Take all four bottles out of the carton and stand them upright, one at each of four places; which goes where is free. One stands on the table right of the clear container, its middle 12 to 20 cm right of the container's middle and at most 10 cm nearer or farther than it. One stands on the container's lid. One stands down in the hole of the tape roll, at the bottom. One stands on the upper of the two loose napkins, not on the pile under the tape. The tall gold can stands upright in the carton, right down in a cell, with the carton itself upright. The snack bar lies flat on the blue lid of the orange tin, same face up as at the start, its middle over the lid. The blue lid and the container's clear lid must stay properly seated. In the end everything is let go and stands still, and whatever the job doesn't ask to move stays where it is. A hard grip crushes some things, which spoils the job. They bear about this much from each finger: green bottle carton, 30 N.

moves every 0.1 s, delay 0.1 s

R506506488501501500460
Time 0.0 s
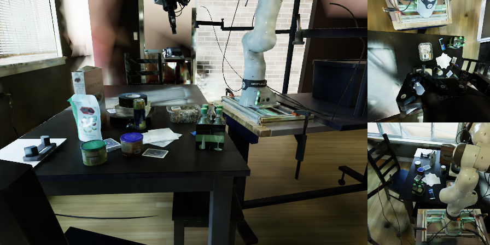C519 R490489574517595475503474403087e596417574

R513513476502502501460
R518519465503503502460
R517516468503503503468
R520515467503504504477
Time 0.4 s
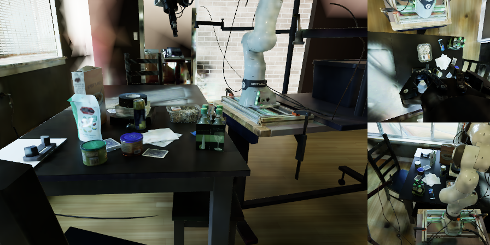C519 R492493569519595476503475403062e597417573

R522515467503505504486
R525518464503505504495
R521515470503505504500
R521516469503505504500
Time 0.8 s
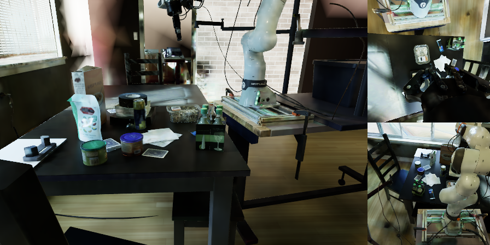C519 R497497559517596479501478402043e604417573

R521517467503505504500
R523519463503505505500
R519515469502505504500
R520515468501505504500
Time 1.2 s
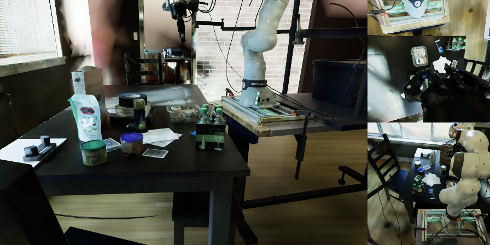C519 R502503550516597482500482402043e609418573

R521515466501506504500
R522518461501506504500
R519515468501505504500
R520515467501505504500
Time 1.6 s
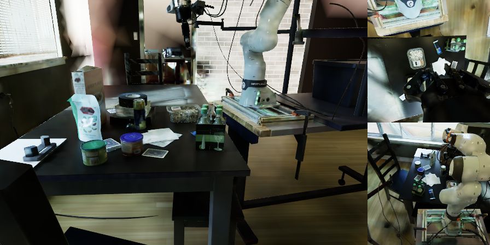C519 R507508540514598484498485401043e614418572

R520516466501506504500
R522518462501506504500
R518514469501505504500
R519515469501505504500
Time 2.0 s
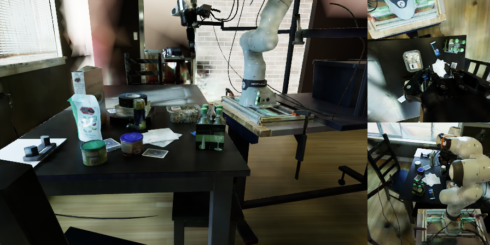C519 R512513530512598487496487401043e616419572

R519515467501506504500
R521518463501506504500
R518514469501505504500
R519515469501505504500
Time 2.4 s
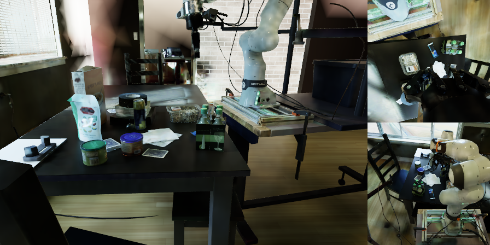C519 R518519519510599490494490401043e618420571

R519516468501506504500
R521518464501506504500
R517514470501505503500
R517515469501505503500
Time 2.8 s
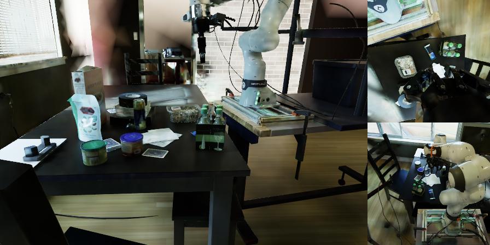C519 R523523511507599492492492401043e619420571

R517517467501505503500
R518521462501506502500
R515518468501505502500
R515520467501505501500
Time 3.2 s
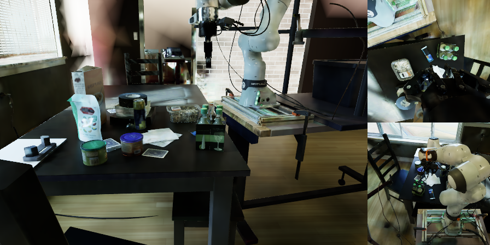C519 R528527502505600494489495401043e619420569

R516521466501505501500
R518524461501506502500
R515520467500505501500
R513525469500505501500
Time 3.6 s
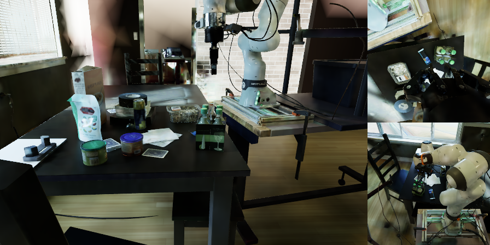C519 R533533493502600497487497401043e615419566

R511529471501505501500
R511534471501505501500
R509530476501504501500
R505530483501504501500
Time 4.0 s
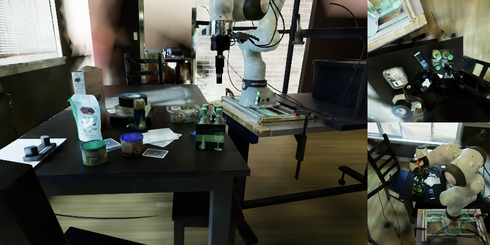C519 R537541486501600498484498401043e610418562

R500527489502503501500
R498525493502503501500
R497523495501503502500
R497519495501503502500
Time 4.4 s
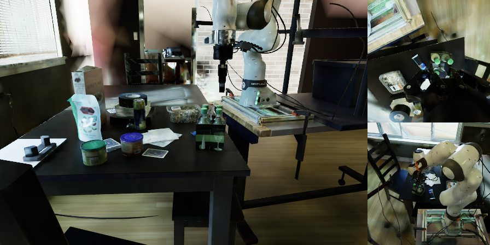C519 R539549482502600499483499402043e603417558

R497516496
R497513497
R497512498
R497511498
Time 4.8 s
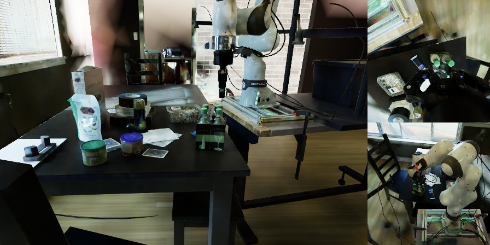C519 R539553481502600499482500402043e598417555

R497512498
R497509499
R497507499
R497504500
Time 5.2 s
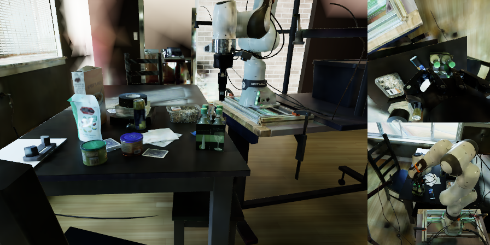C519 R540556481502600500481500402043e596417554

R497502500
R497501500
R497501500
R498501500
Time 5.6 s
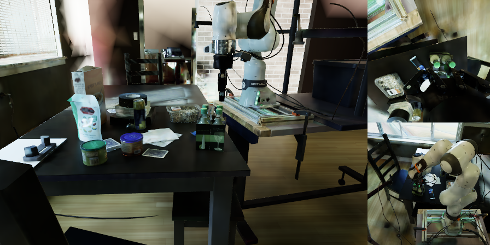C519 R539556481501600500481500402043e595417554

hold
hold
hold
hold
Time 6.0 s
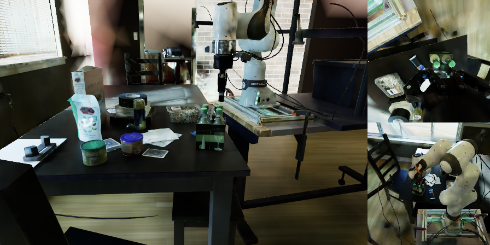C519 R539556480500600500480500402043e595417554

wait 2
R499508501
R499514501
R499518501
R500519500
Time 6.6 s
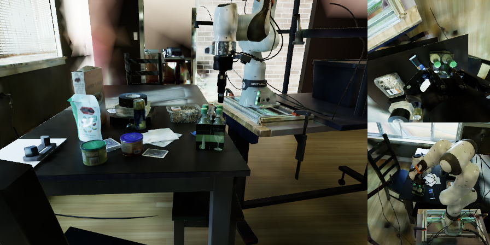C519 R538558481499600500480500402043e594418553

R500517499
R500514499
R500512499
R500511499
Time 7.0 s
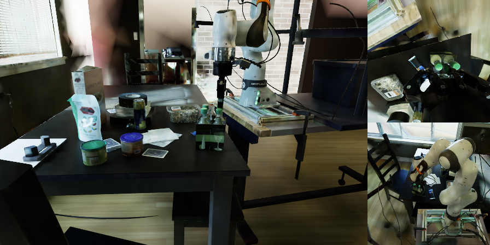C519 R538563481499600500480500402043e588418551

R499510499
R499508499
R500506500
R500503500
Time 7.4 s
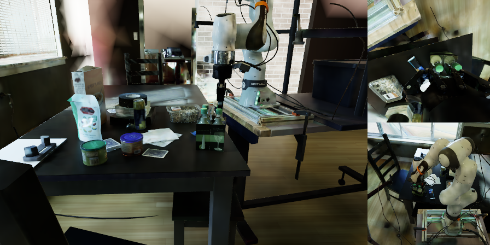C519 R538566481500600500480500402043e585419551

hold
hold
hold
R499500500501500500460
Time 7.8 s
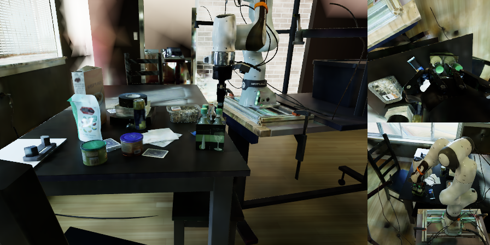C519 R539566481500600500480500402043e584419550

R499500500501500500460
R499499500500500500460
R499499500500500499469
R499499500500500499474
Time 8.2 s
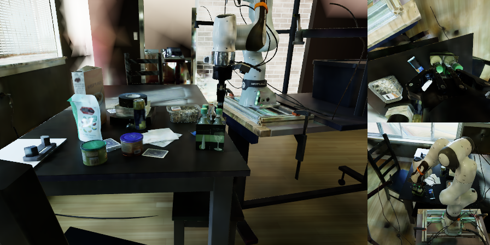C519 R538566481499600500480500402026e584419550

R499499500500500499474
R501484502500500499474
R502469504
R502454504
R502442504
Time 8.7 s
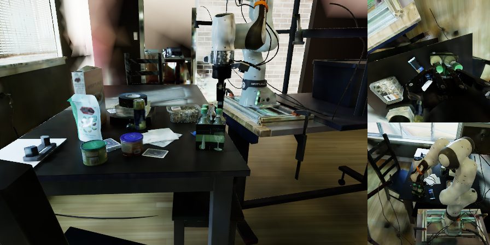C519 R538564481502600500478500402026e587419551

R503436503501498502490
R504434503500498502490
R505434503500498502490
R505434503
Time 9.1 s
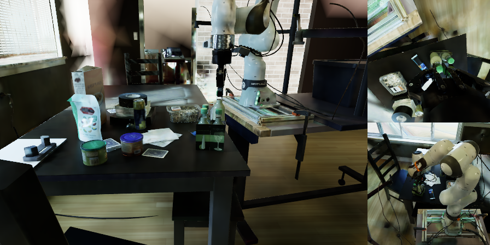C519 R538550481501600501478501402026e600417556

R506428503
R506422503498497500490
R505415505498497500490
R504412507497497499490
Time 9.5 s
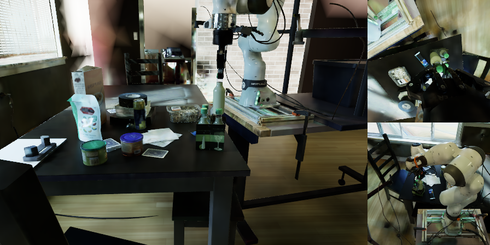C519 R537531482499600502478502403026e612418562

R502412514497497499490
R500415520497497499490
R496428534498497499490
R491439546498497499490
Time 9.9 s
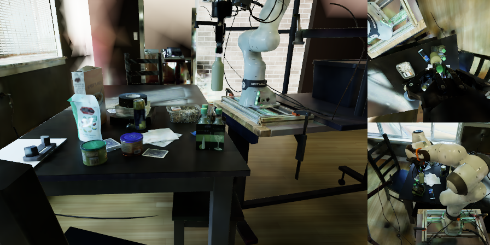C519 R535508487499600501477501403026e621421568

R487462552499497499490
R486480553499496500490
R487494550500496500490
R493500537500496500490
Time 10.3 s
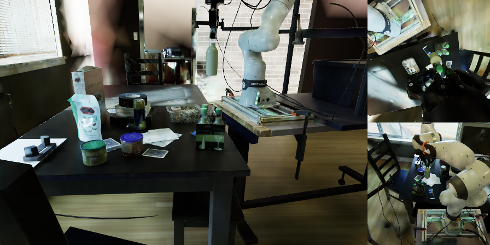C519 R530497500500600500477500403026e626422572

R495506537500496500490
R494510538500496500490
R491513543500497501490
R493510535499497502490
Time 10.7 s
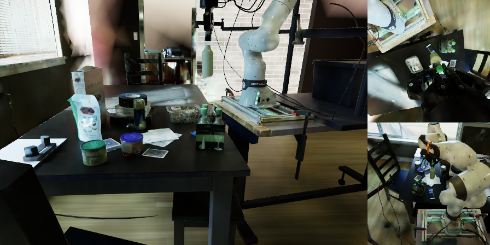C519 R526500511502600501477501403026e628423573

R491511534499497503490
R490513535499496503490
R487516540499496503490
R490512532498496503490
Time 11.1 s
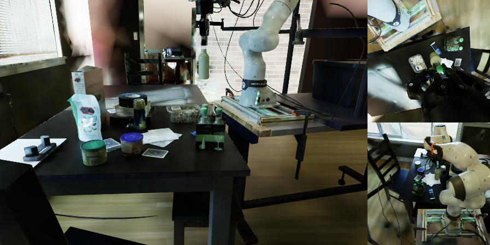C519 R523504521502600502477502403026e629424573

R489513533498496503490
R489513534498496503490
R487515539499496503490
R490512531499496503490
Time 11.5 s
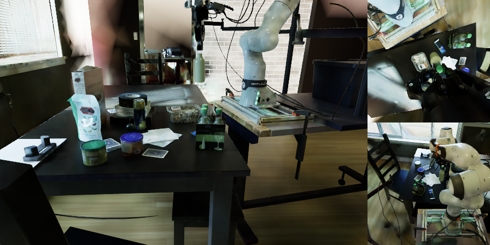C519 R519510533502600501477502403026e629424573

R489513532498496503490
R488514533498496503490
R486516538499497503490
R488513530499497502490
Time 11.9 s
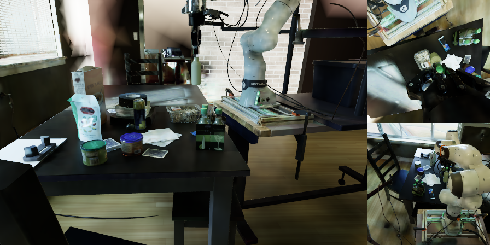C519 R516514542502600501477501403026e628423573

R487514530499496502490
R485516532499496502490
R483519537499496502490
R487515530499496501490
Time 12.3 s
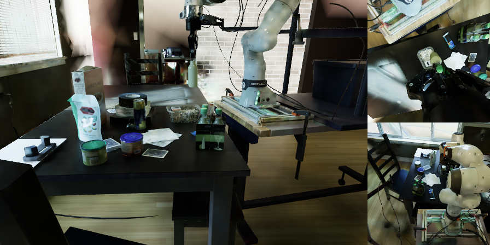C519 R512519552501600501477501403026e627423572

R486516530499496501490
R485516532499496501490
R483519537500496502490
R486515530500497502490
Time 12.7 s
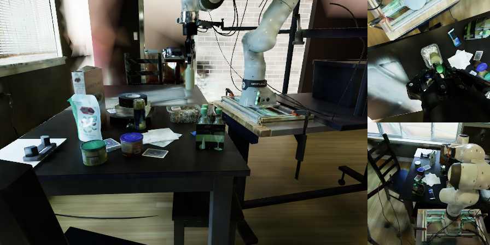C519 R509524562501600500477501403026e622421572

R486516530500497501490
R484517532500496501490
R482519537500496501490
R485515530499496501490
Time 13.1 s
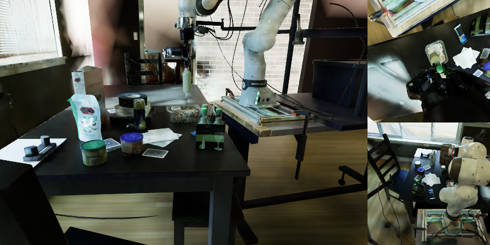C519 R505529571501600501477501403026e617419571

R484516531499497501490
R481517532500496501490
R479519537500496502490
R482515530500496501490
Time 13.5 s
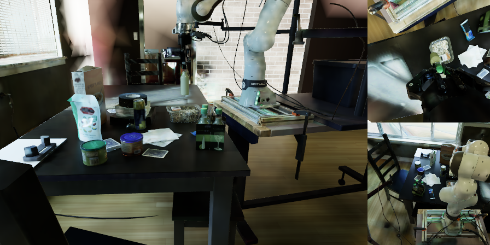C519 R502535581501600500477500403026e610418572

R482519531500497501490
R481522531501497501490
R480526534501497501490
R483521528501496500490
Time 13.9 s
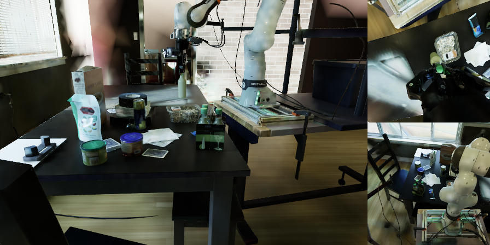C519 R499541590500600499477499403026e601417573

R484525526501496500490
R484529525501496501490
R484533524500497501490
R486528520
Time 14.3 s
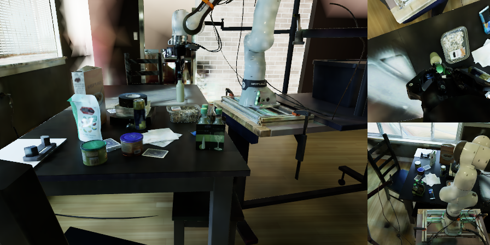C519 R496550597501600501478501402026e590417574

R488527513
R489524507499498502490
R490521503499498502490
R491518502499498502490
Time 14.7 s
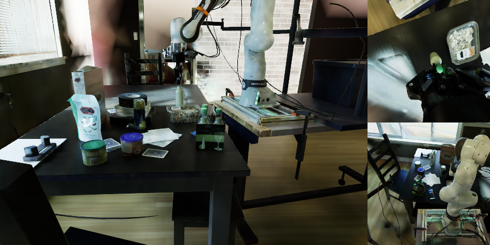C519 R495559602502600501478502402026e580418574

R492514501498498502490
R492511501498498502490
R492509501498498502490
R492508501499498502490
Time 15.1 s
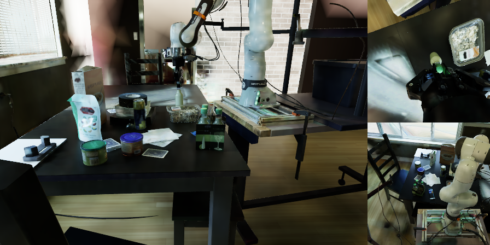C519 R494564602502600501478501402026e575419574

R492507500499498502490
R493507500499498502490
R493504499499498502490
R494504499499498502490
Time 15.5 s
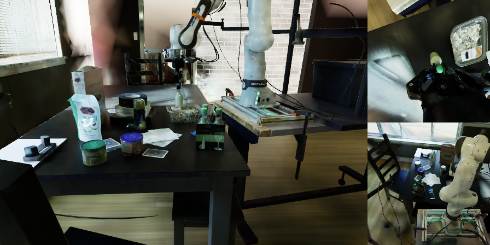C519 R494566603502600501478501402026e572420574

R494504499499498502490
R494504499499498502490
R495504499499498502490
R495504499
R496504499
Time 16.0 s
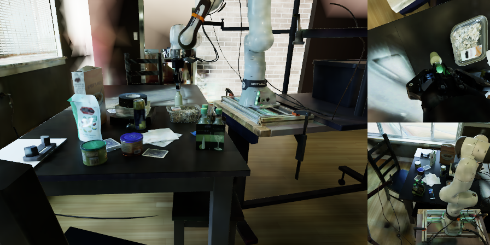C519 R493566603501600501479501402026e572420574

R497504499
R498504499
R498504499
R498504499
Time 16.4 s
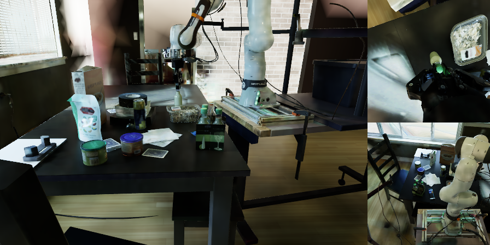C519 R493566603500600500479500402026e572420574

R499504499
R499504499
R500504498
R500504498
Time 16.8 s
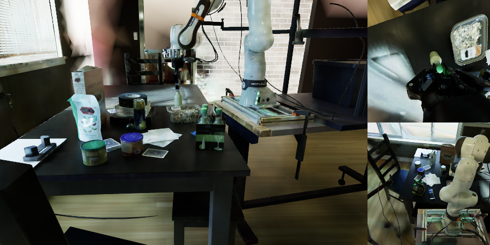C519 R493566603500600500480500402026e572420574

R500504498
R500504499
R500504499500500499518
R501504499500500499518
R501504498500500499518
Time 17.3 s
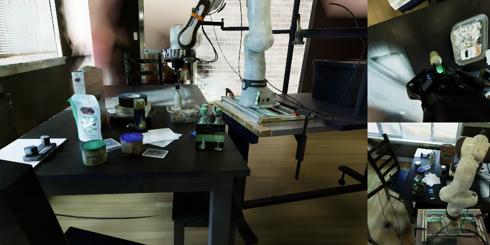C519 R492566603500600500480500402029e572420574

R500501499500500500511
R500475496
R500451494
R506445480
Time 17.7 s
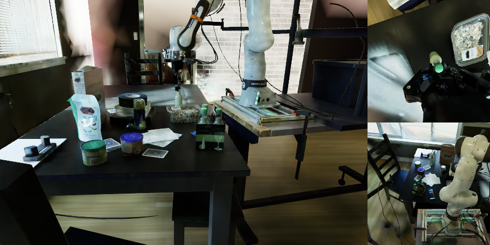C519 R492567602500600500480500402044e571420574

R514447468
R521455459
R522470467
R525479465
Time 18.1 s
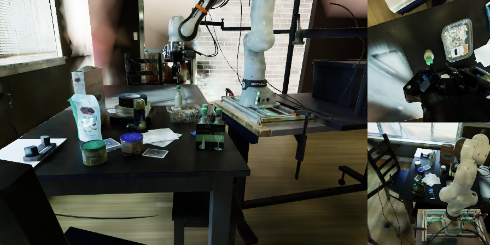C519 R491555594499600499481499402043e582418573

R526484463
R527486458502501498500
R524487467502501498500
R524487467502502499500
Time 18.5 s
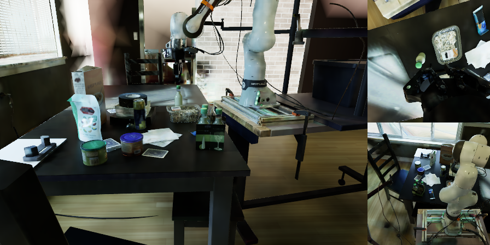C519 R494553583499600498482498402043e588417572

R525488466503502499500
R527488460503502499500
R524489469503502499500
R524489469503502499500
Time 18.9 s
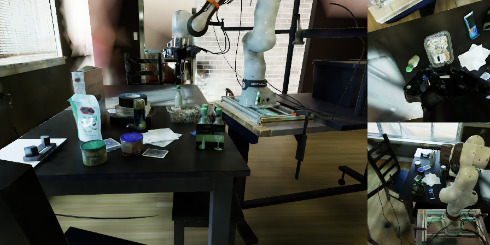C519 R497552571499600498482498402043e592416571

R525490468502503499500
R526491462502503499500
R523491470502503499500
R524491468502503500500
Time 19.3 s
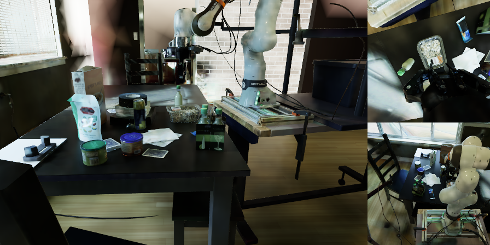C519 R500551561500600499483499402043e596416570

R524491466501503500500
R525491460501503499500
R522491470501503499500
R522491469502503499500
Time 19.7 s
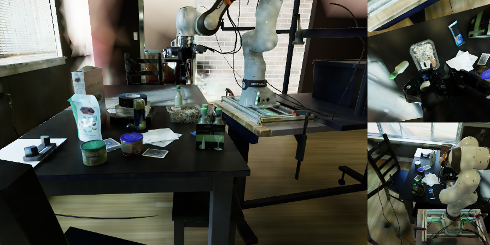C519 R503551549499600499483499401043e598416569

R523492468502504499500
R525492462502504500500
R522492472502504500500
R522492472502503500500
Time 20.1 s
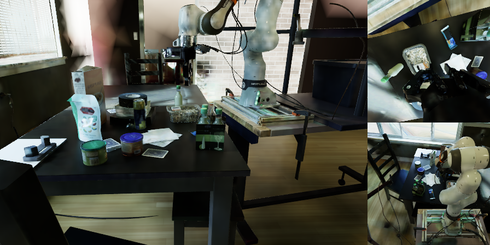C519 R506550537500600499483499401043e599416568

R521492471502504500500
R522492465502504499500
R518492473502503500500
R517491471502503500500
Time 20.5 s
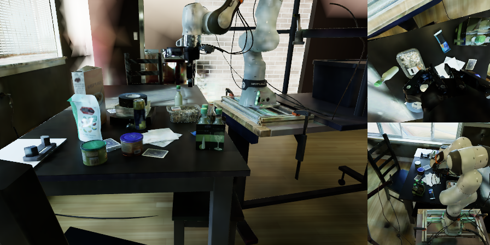C519 R511550527499600499483498401043e599416567

R516491469502504499500
R517492463502504499500
R514493472502503499500
R514495470502503499500
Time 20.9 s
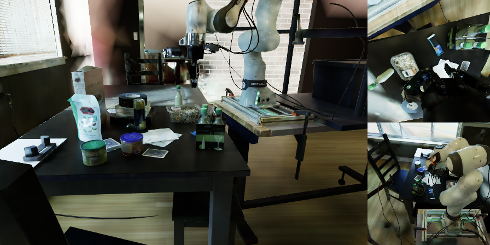C519 R514549516499600498483498401043e600416565

R514497468503504498500
R515498462503504498500
R513498471503504498500
R513501469503503498500
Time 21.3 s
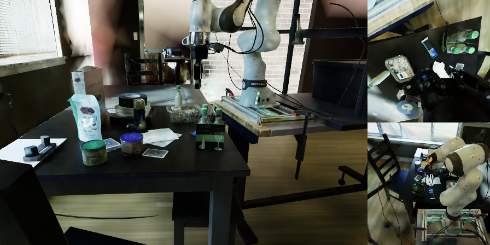C519 R517549505498600498483498401043e598416563

R513502468502503498500
R513503465502503498500
R511503471502504499500
R509507476502504499500
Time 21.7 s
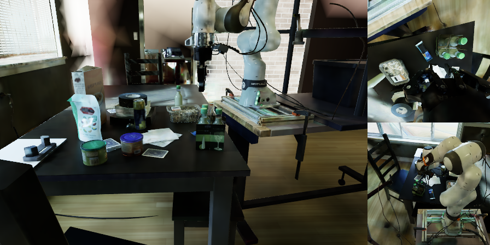C519 R521550495499600498483498401043e594417560

R506510482502504500500
R504511486502503500500
R502511489502503501500
R501509491503503501500
